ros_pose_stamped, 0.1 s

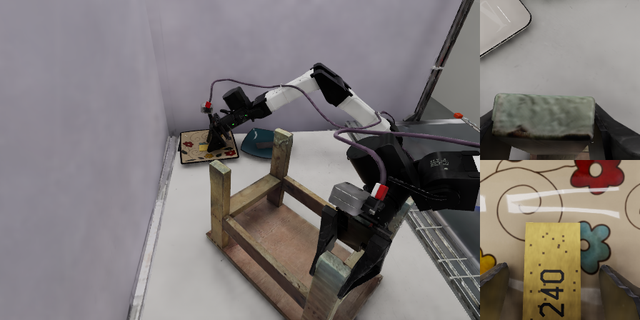R 651 -428 28, 87 8 -49, 9 -100 0, 61. L 432 247 229, 73 61 -32, 63 -77 -2, 48. Camera 583 472 644, -5 -79 -61, -100 6 0
right_pose: {position: {x: 0.6510, y: -0.4279, z: 0.0280}, orientation: {x: -0.864, y: -0.036, z: -0.502, w: 0.023}}
right_gripper: {position: 0.0609}
left_pose: {position: {x: 0.4320, y: 0.2473, z: 0.2288}, orientation: {x: -0.766, y: -0.267, z: -0.548, w: 0.205}}
left_gripper: {position: 0.0477}

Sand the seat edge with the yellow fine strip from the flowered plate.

right_pose: {position: {x: 0.6532, y: -0.4338, z: 0.0336}, orientation: {x: -0.860, y: -0.027, z: -0.509, w: 0.019}}
right_gripper: {position: 0.0622}
left_pose: {position: {x: 0.4320, y: 0.2473, z: 0.2288}, orientation: {x: -0.766, y: -0.266, z: -0.547, w: 0.205}}
left_gripper: {position: 0.0050}
